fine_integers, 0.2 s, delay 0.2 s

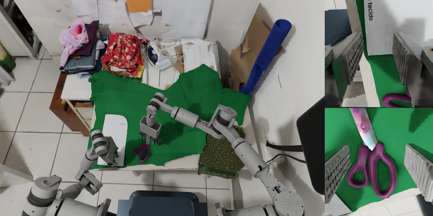R 385 87 67, -5 9 -99, -43 -90 -6, 56. L 273 260 55, -5 -6 -100, 100 -5 -5, 31. Camera -44 -7 1256, 47 2 -88, 3 -100 -1
38516,8692,6749,-29921,6653,1069,5643,27342,25974,5454,22726,21566,-1149,3124

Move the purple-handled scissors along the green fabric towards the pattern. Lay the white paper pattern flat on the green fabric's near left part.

38566,8479,7174,-29937,6711,1071,5809,27521,25957,5655,22668,21521,-1203,3216
